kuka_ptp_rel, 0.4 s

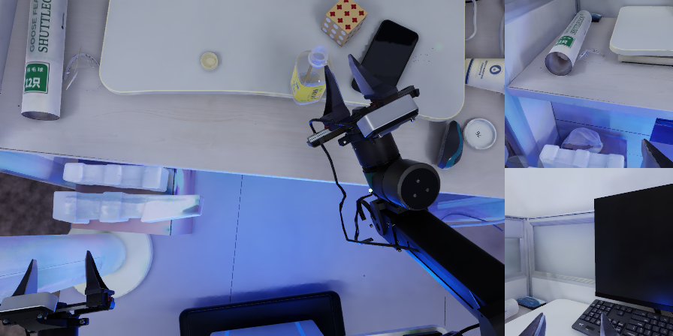R joints 15 101 44 80 -5 2, 467 -159 271, 89 32 33, 35 -94 0, 35. L joints 4 4 2 -8 1 0, 244 307 135, 97 3 -23, 3 -100 1, 87. Camera 260 -8 804, 15 -2 -99, -12 -99 0

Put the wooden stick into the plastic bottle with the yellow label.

R: PTP_REL {A1 -0.15, A2 -2.98, A3 -2.60, A4 -0.35, A5 -0.13, A6 0.06}
R: GRIP(35.2)
